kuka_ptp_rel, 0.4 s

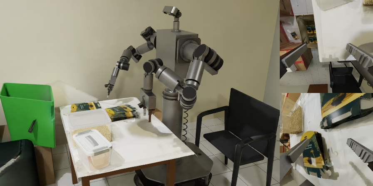R joints 136 -39 4 100 43 -25 -103, 425 -334 116, 45 50 -74, -7 -81 -58, 78. L joints -127 -59 133 -115 -52 115 -54, 383 432 251, 2 -1 -100, -4 -100 1, 78. Camera 905 1739 908, -32 -88 -34, -94 34 0

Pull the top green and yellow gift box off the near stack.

R: PTP_REL {A1 -1.53, A2 3.34, A3 -9.17, A4 -3.73, A5 -3.22, A6 20.83, A7 -0.17}
R: GRIP(77.5)
L: GRIP(77.6)
